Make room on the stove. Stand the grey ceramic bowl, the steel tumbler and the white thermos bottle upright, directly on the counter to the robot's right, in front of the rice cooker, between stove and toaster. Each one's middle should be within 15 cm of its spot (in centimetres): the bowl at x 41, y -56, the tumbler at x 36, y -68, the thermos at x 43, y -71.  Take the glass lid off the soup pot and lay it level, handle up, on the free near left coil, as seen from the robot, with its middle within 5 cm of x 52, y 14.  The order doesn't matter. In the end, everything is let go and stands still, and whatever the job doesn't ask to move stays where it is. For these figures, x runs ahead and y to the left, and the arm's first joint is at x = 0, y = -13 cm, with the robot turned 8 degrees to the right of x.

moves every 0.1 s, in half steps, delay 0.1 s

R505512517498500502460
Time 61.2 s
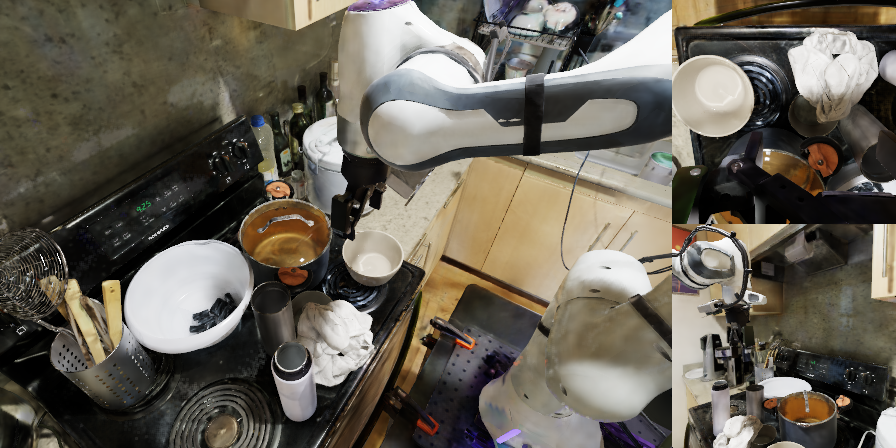C545 R513620366503600505443505418079e614539301

R513526533498498502460
R526554571493496505460
R537580604489492506467
R549600630484488509476
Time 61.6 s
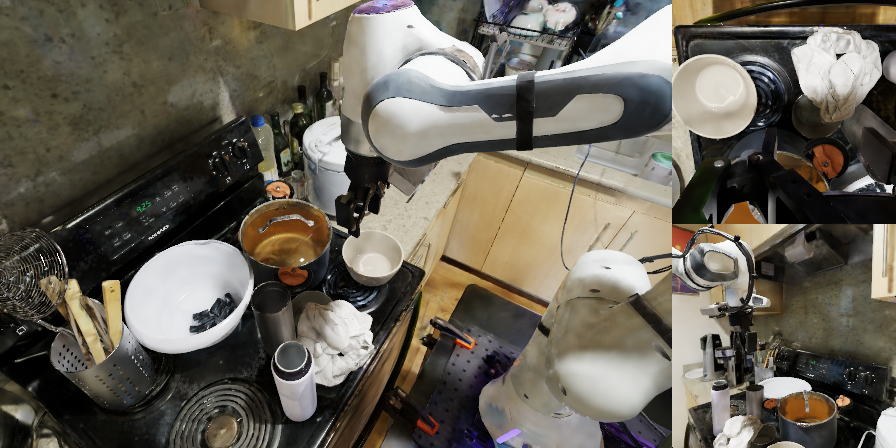C545 R514623371501600502444502417056e612538303

R553610641480486511484
R551614642478486512492
R545612640475486514500
R539610642477486514500
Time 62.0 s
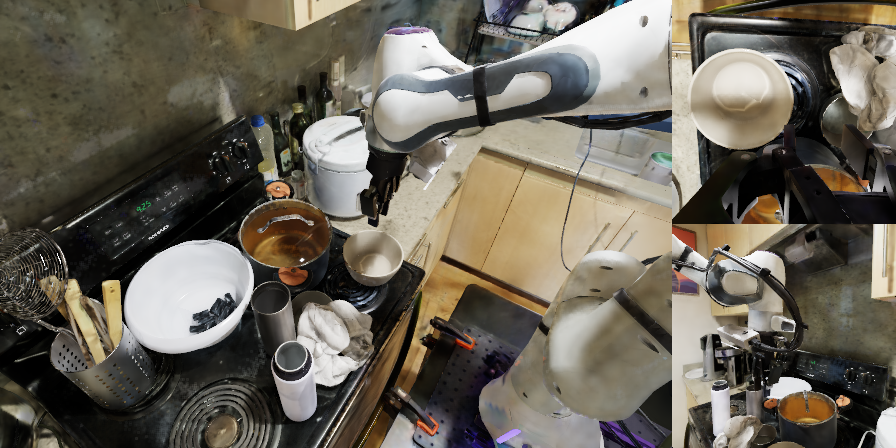C545 R524639390496600491449490414036e604536313

R536608646480484513500
R532614645482486511500
R531622643485488508500
R522624621491492505500
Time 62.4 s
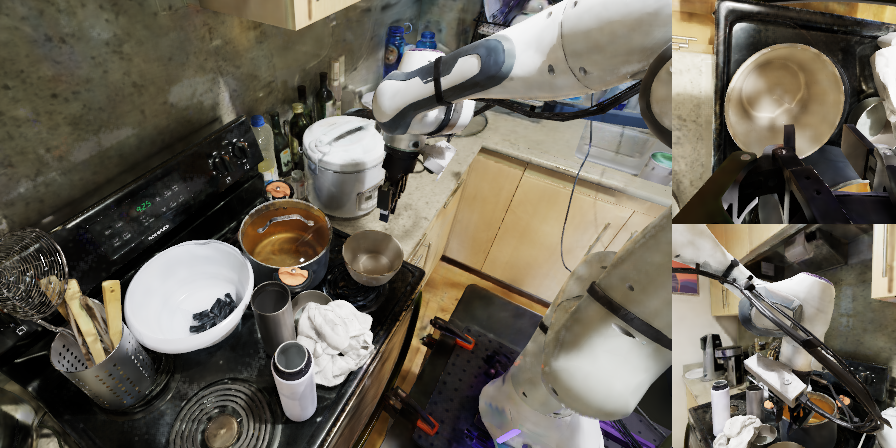C545 R532657411489597478456475413036e587537331

R516622600496494501500
R503600565
R495574540
R492540525
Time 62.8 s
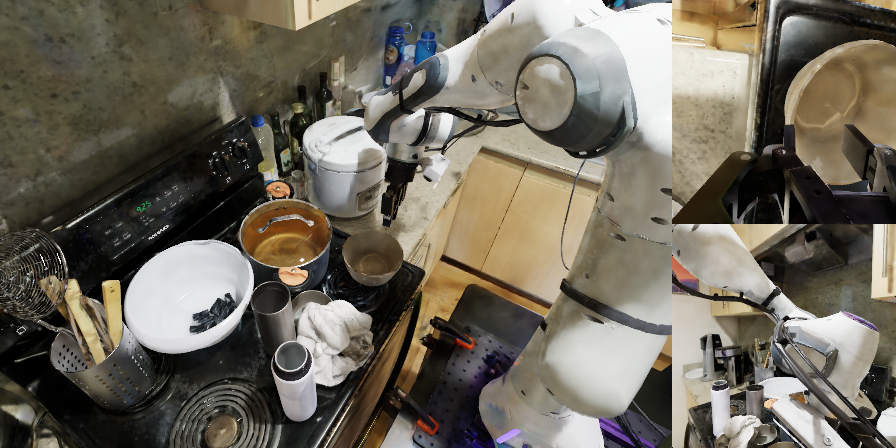C545 R535675421490596475458473413036e572542344

R489514518
R489498514
R492492513
R492494511
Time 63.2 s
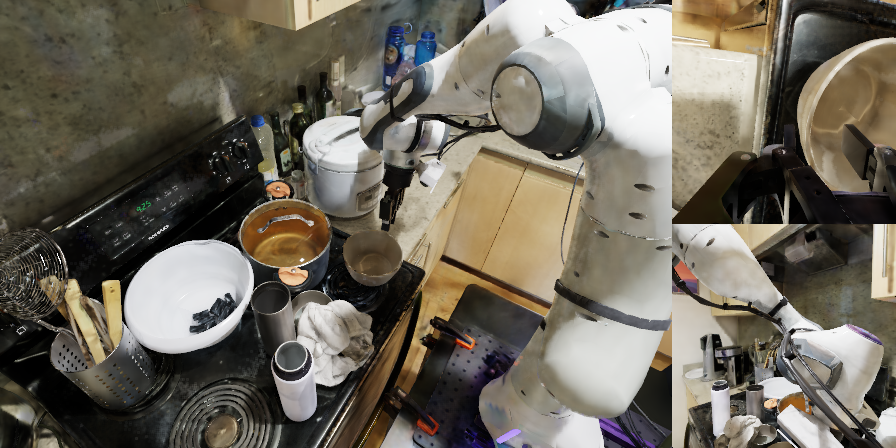C545 R535677422491596475458474413036e569544347

R492496509
R495496507
R497498504
hold
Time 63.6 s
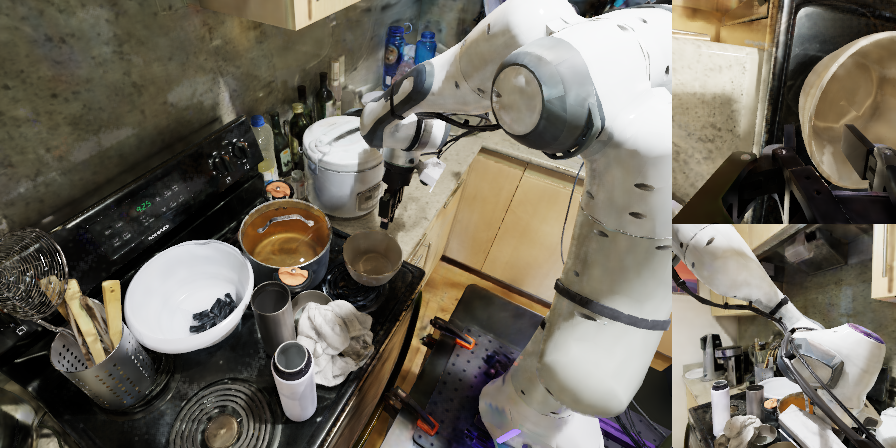C545 R534676423489596476459473413036e569544347

hold
hold
hold
R497520495
R493542493
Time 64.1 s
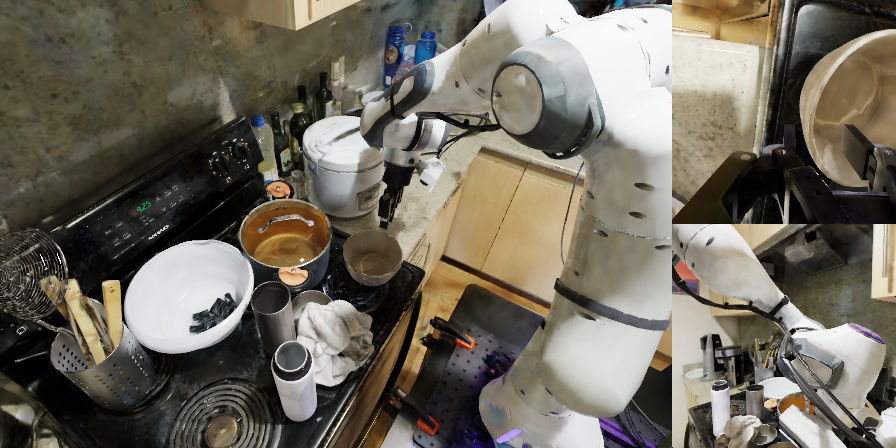C545 R534676423489596476459473413036e569544347

R490568488
R491590484
R494584485
R498570488
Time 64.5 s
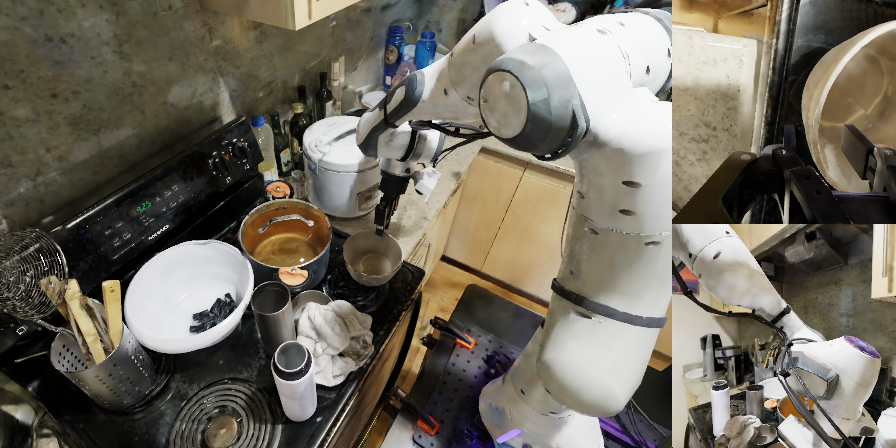C545 R531684422487596476459473413036e566546349

R503544494499498496464
R505522497500500498464
R504508501500500500466
R502502500500500500474
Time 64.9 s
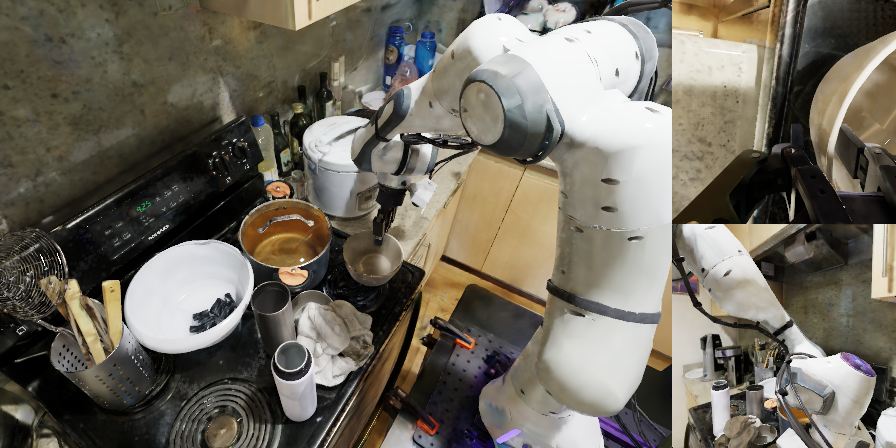C545 R531691421489596476459473413017e563549352

R502502500500500500483
R502502500500500500490
R502504498500500500490
R502504498500500500490
R506494499
R509484497
R515462496
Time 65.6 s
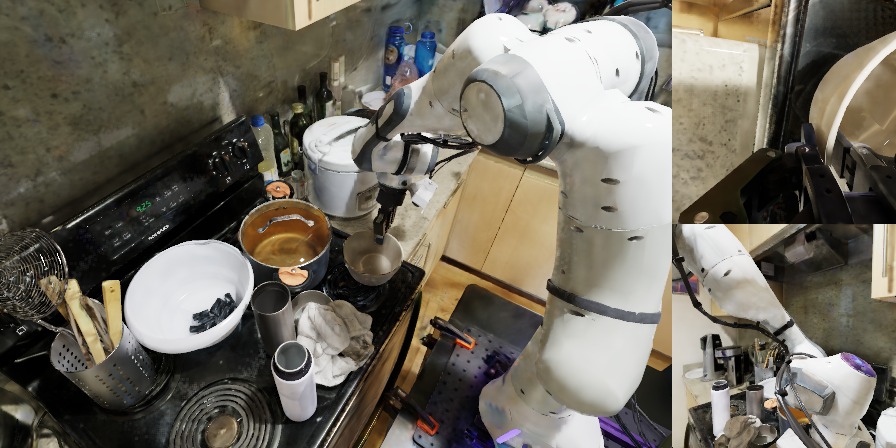C545 R531691421489596476459473413010e563548352

R521442493
R524434492
R523430486
R518440479
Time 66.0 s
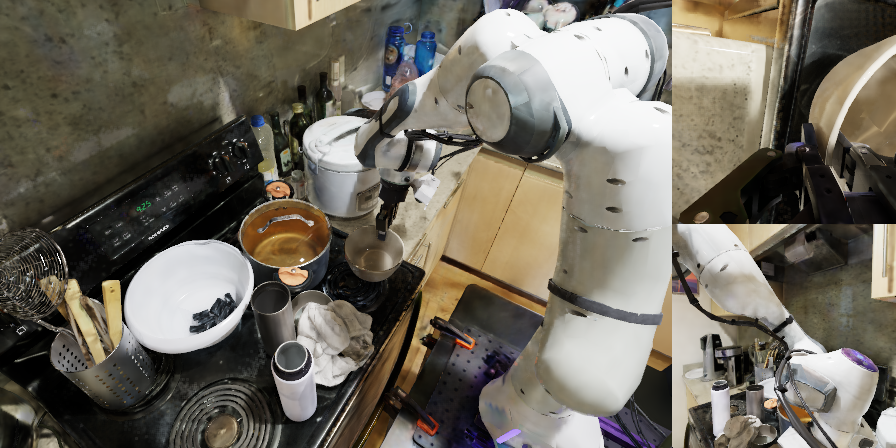C545 R533688423489597478460475412010e565547351

R512452476
R510464475494502497490
R508470477494502497490
R508474479494502497490
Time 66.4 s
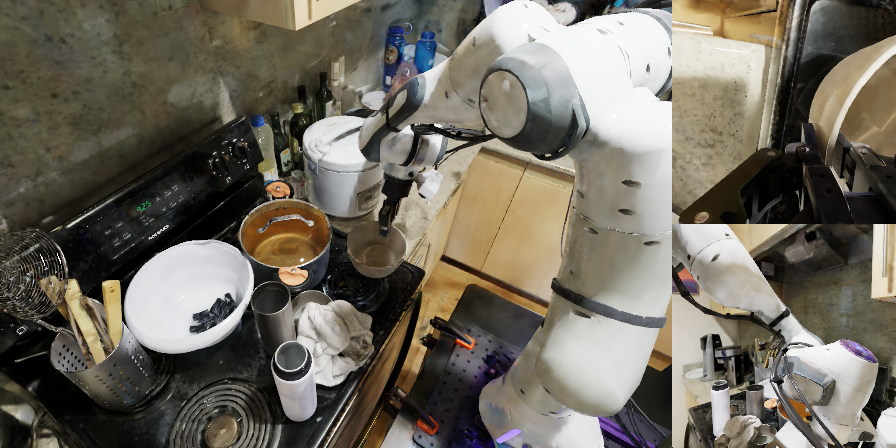C545 R534684422488597478460475412010e567545349

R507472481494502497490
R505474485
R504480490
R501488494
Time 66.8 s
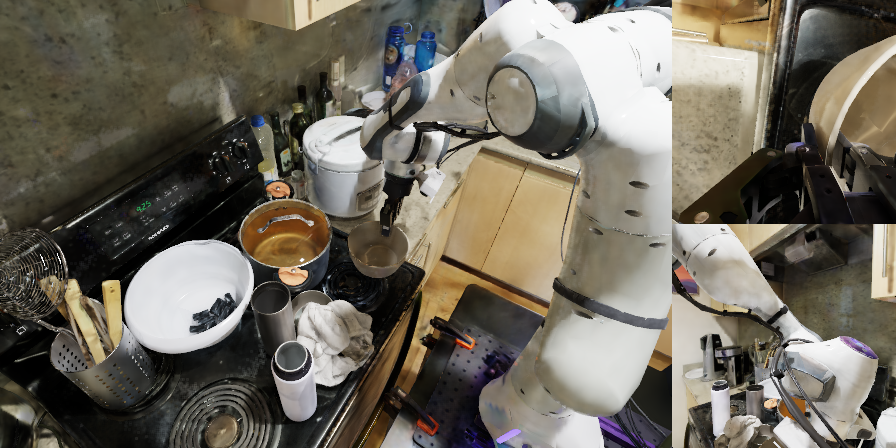C545 R535681420488596476459474413010e569544348

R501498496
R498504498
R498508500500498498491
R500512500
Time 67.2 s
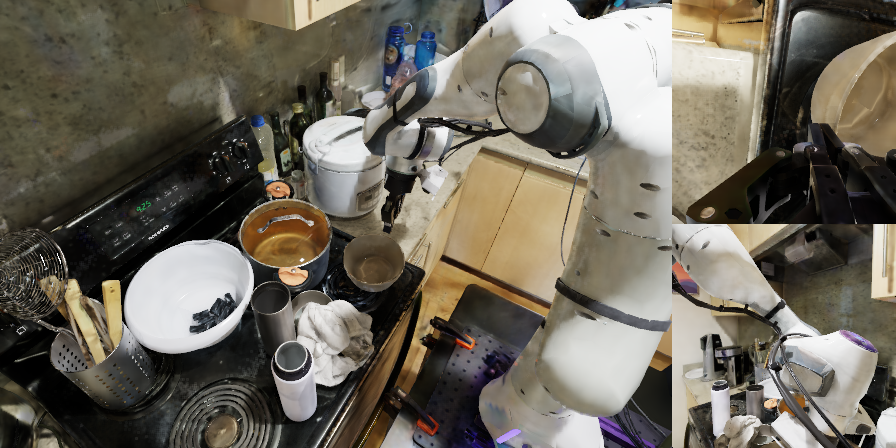C545 R535679420488596476459473413000e570543346

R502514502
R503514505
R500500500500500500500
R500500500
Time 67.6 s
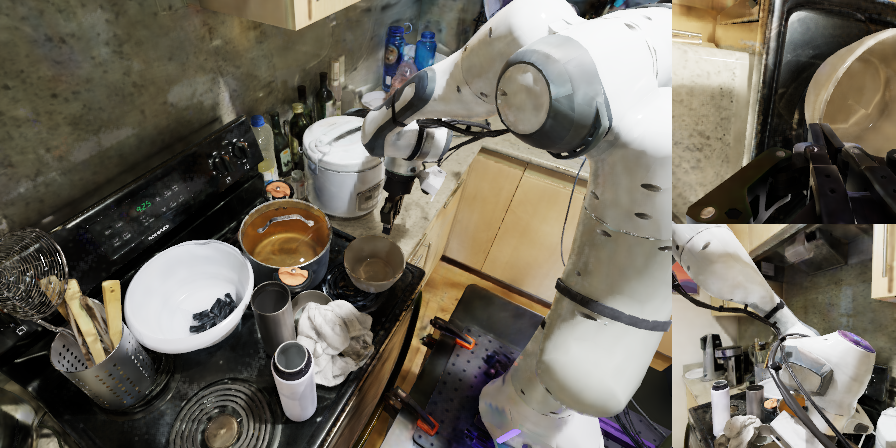C545 R534680419488596475460473413000e570543346

hold
hold
R498490498500500500536
R496480497502500498536
R496480497502500498534
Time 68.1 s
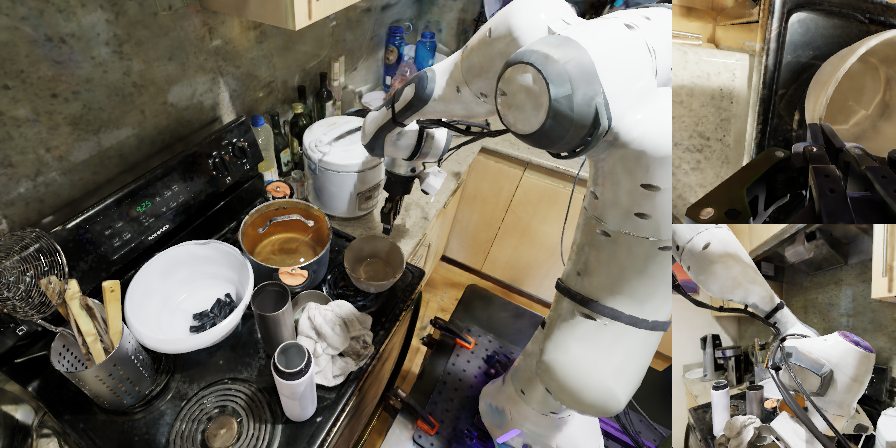C545 R534680419489596475459473413005e570543346

R494482497502500500526
R497486495500500502519
R501492496500500502511
R497514491
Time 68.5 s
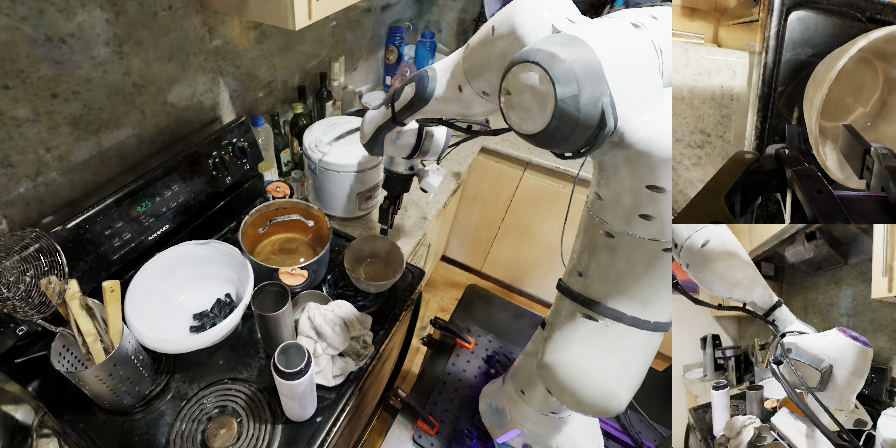C545 R534678419489597476459474412034e570543345

R494534487
R490554486
R484574489
R481572495
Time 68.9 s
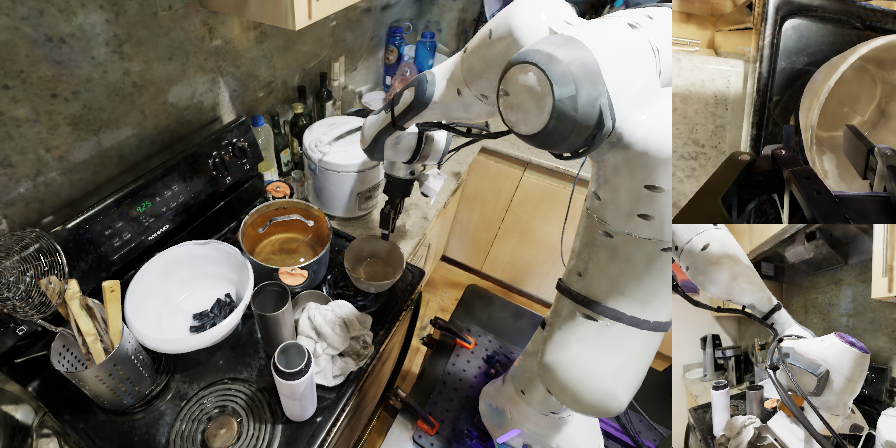C545 R534681416490596475459473413036e570543346

R482566501
R485544508503500505463
R488528512503500505463
R487516514505498507466
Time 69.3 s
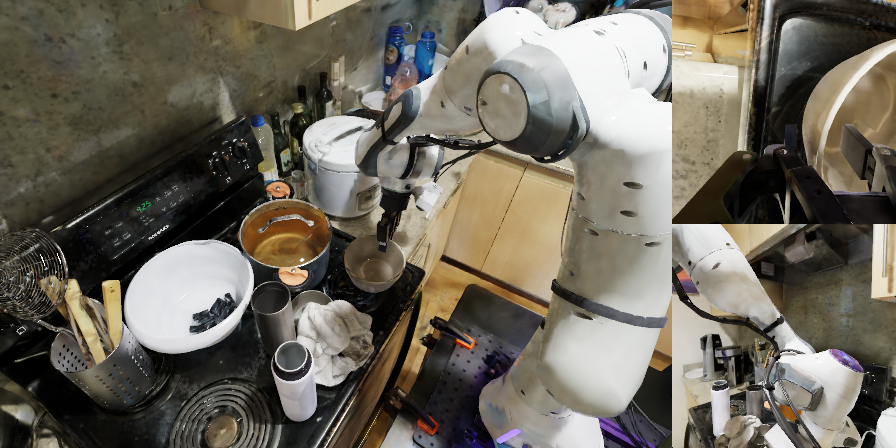C545 R534689414491596474458473413030e566546348

R487510516505498507474
R487510514505498507482
R488510512503498507490
R490510512503498505490
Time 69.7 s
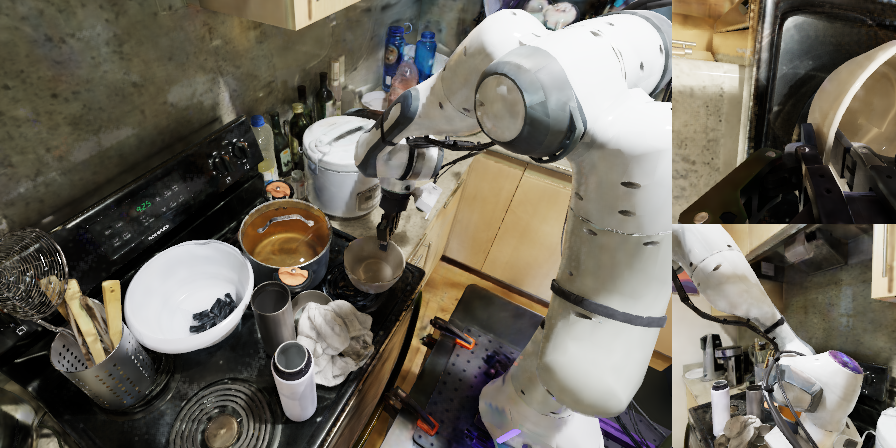C545 R533690414490596475458473413010e565546349

R494510511504500503490
R503500509
R507488507
R513468506
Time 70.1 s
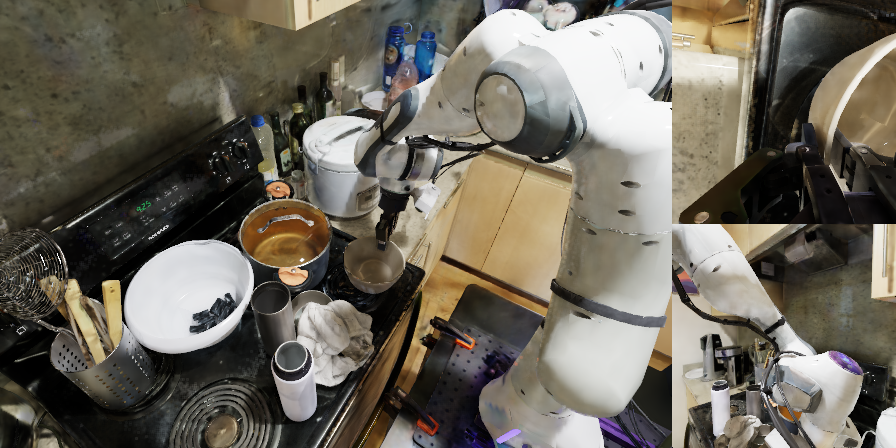C545 R532690415489596475459473413009e566546349

R519448505
R522438504
R521430497
R516438491
R513450482
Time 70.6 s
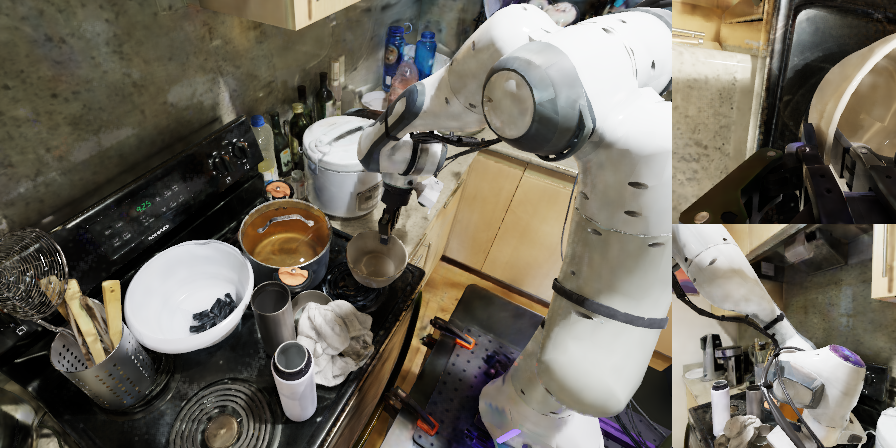C545 R534686418489597478460476412009e567545348

R512460476494502499491
R512466476492502499491
R507470481494502499491
R504478489
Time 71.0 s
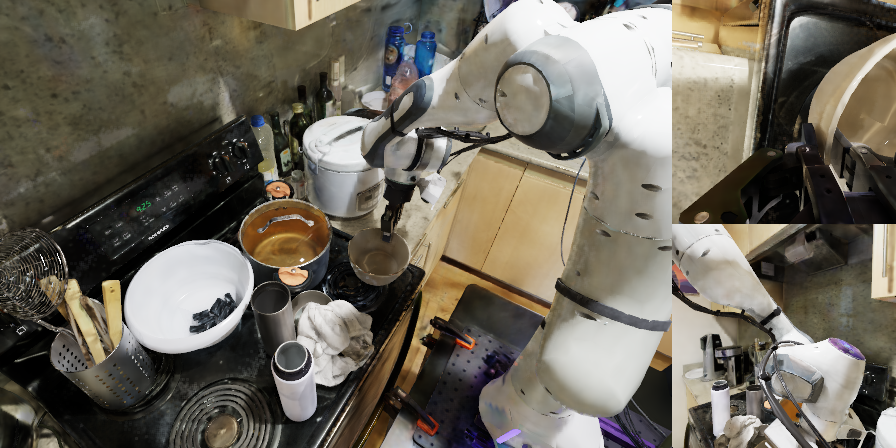C545 R535683416489597477460475412009e570543346

R501486494
R498496498
hold
R498506502
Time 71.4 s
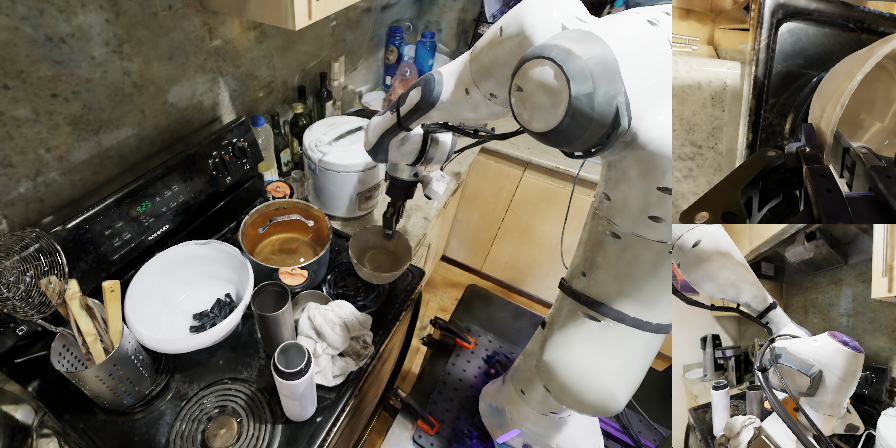C545 R535680415488596476459473413009e572542344

R497506504
R497506504
R497506504
R504506525
R508506548
R522504597
R531504639
R542506673
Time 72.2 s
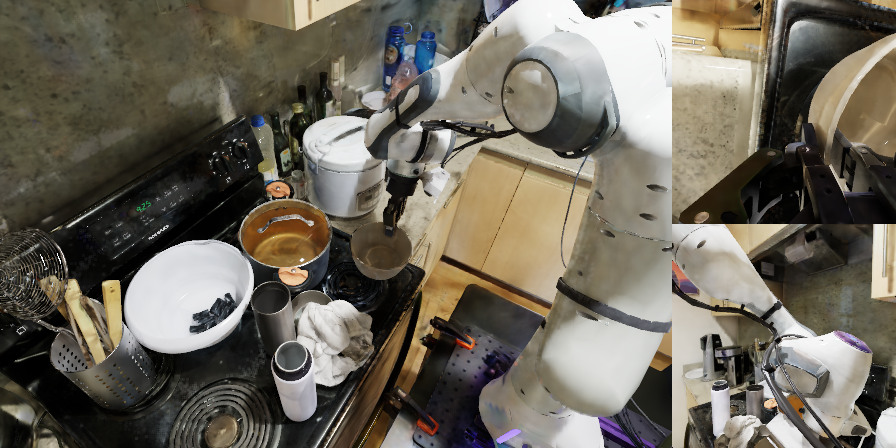C545 R537680420489597477458474413009e571544347

R545510692
R540520695
R532528692497496504491
R517556661497494504491
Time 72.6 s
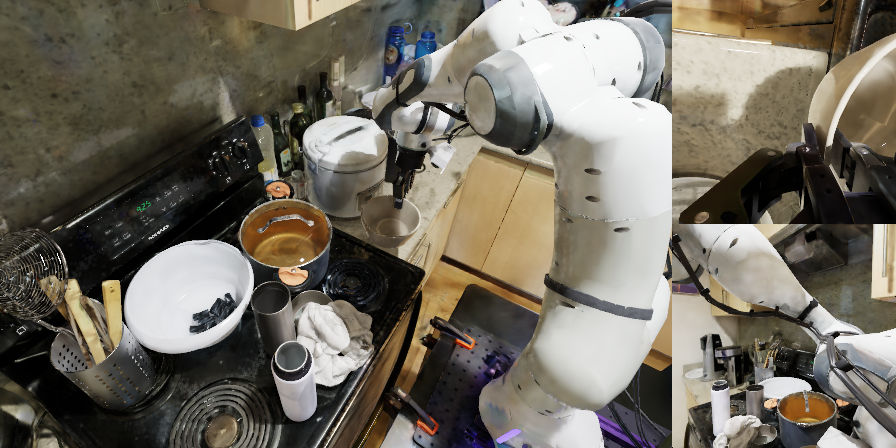C545 R546678445490597478457476413009e567552359

R504580633497494506491
R490608583497494508491
R482622548495494507491
R478608523497494508491
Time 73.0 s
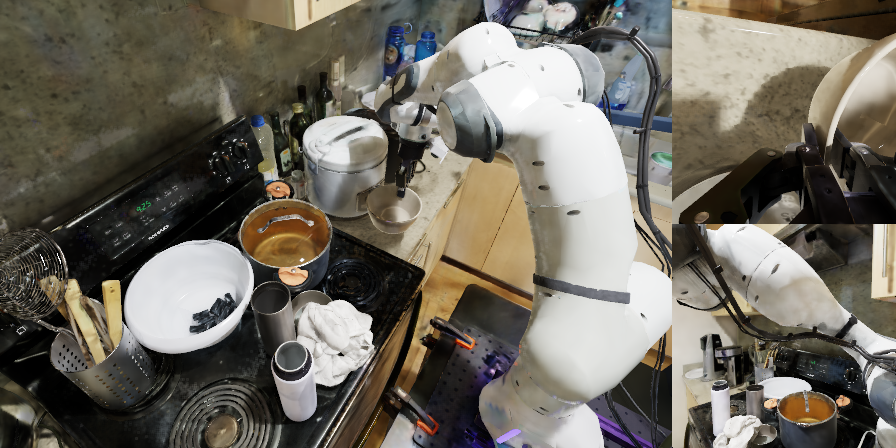C545 R550687462492597477456476413009e564565373

R479588517499496508491
R481562519503496509491
R483546519504498511491
R500500500500500500491
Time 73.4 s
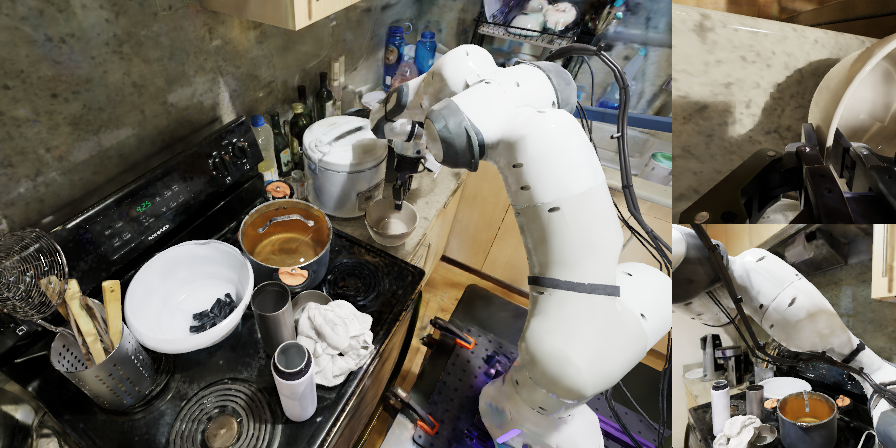C545 R550698462493596474457474414009e562573378

hold
hold
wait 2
R507498495502516502491
R515498492501532504491
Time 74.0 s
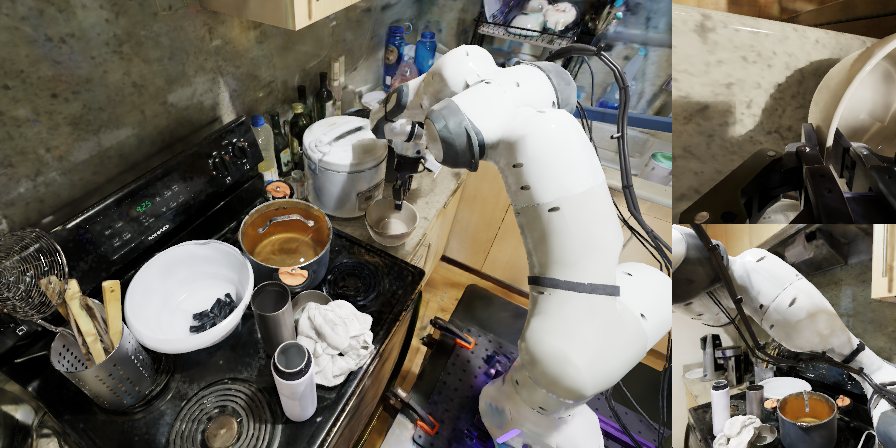C545 R550698462493596474456474414009e562573378

R522500490505548509491
R525502486506558513491
R523510484506548511491
R519518483505534509491
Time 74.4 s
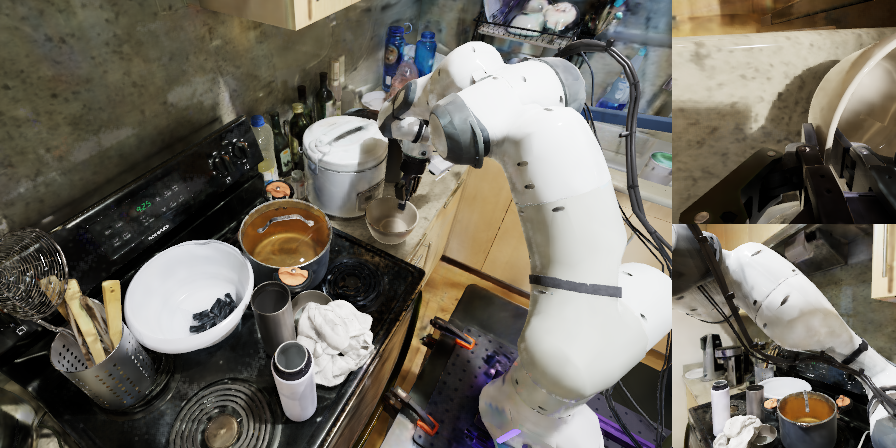C545 R553698462487597477440474425009e563571377

R507524485505520507491
R498530489505512507491
R493528495505508505491
R492528499505506505491
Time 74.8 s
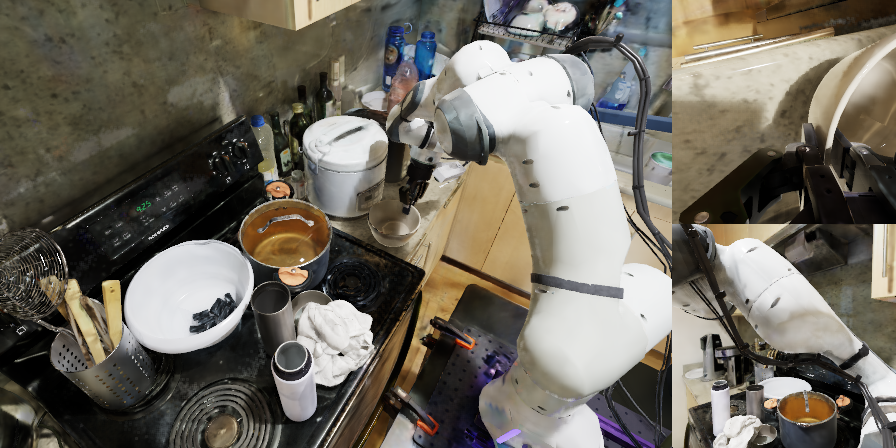C545 R556701460484596479433474431009e565569377

R492526501505506505491
R493528503505506505491
R495526505503504505491
R495524505503504505491
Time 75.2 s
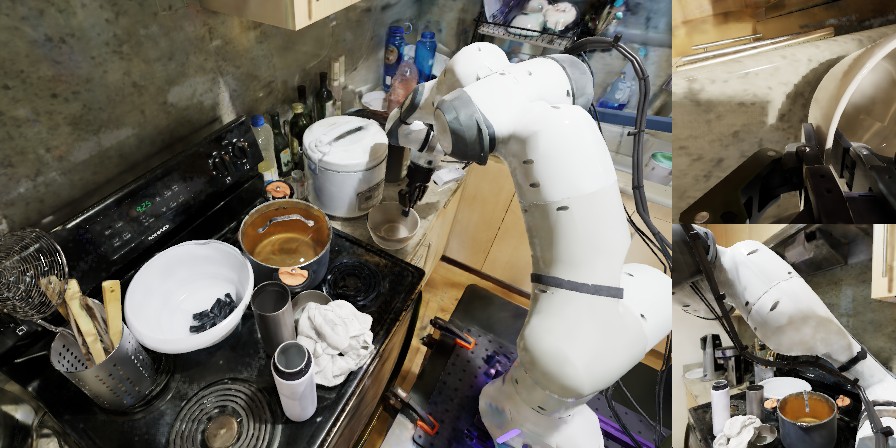C545 R556702459484596479432474431009e565569377

R495520507503504505491
R494518509505504505491
R494516509505504505491
R494516509505504505491
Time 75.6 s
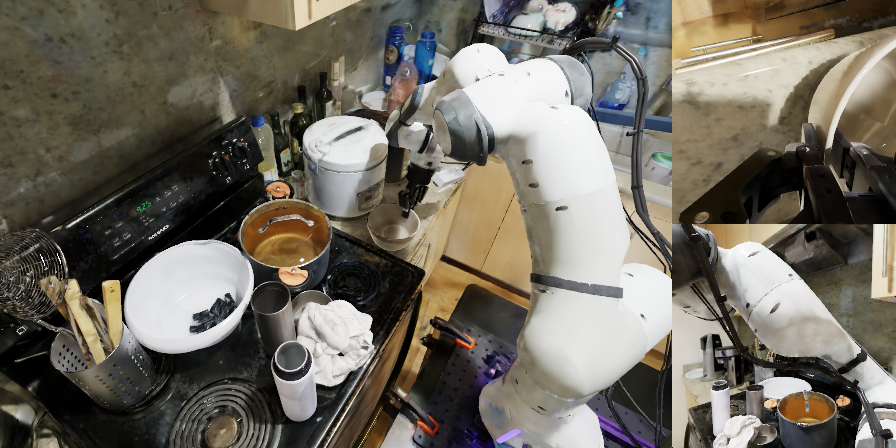C545 R555703459483596479432474432009e565570377

R497514506503502505491
R499512504
R500512502
R500512502
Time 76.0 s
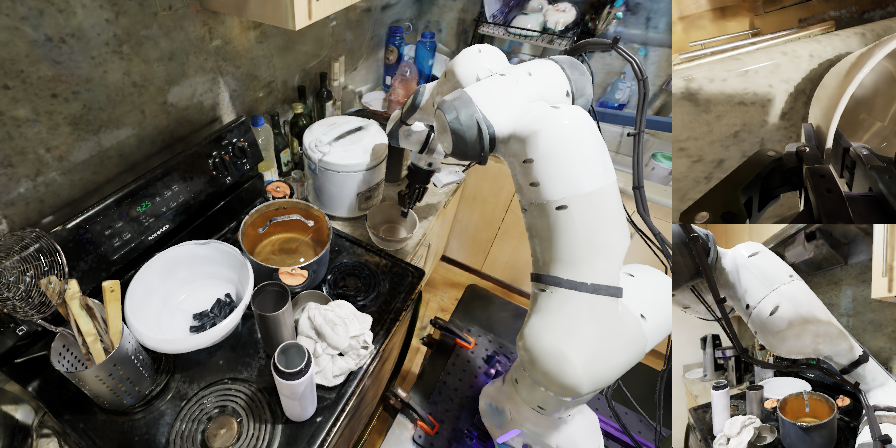C545 R555703460481596480431473433009e565570377

R500512500
R500510500
R500510500
R502510500
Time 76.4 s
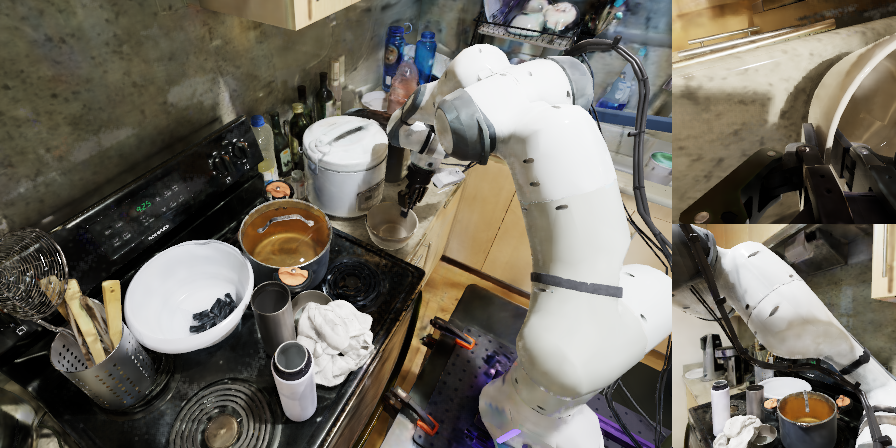C545 R555703460481596480432473432009e565570377

R502508500502498498527
R500504498502498498527
R500500498502498498526
R503496492500498500519
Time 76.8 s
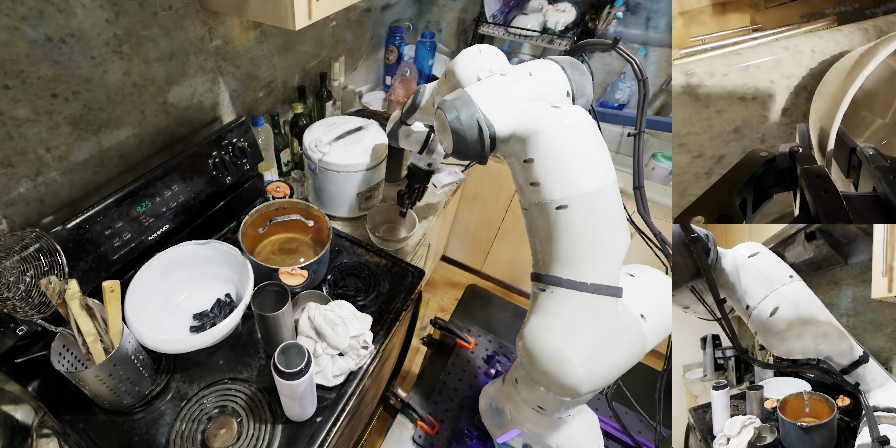C545 R554704460481596482432474432025e565570377

R511472498498500500511
R514450500
R518412503
R520380499
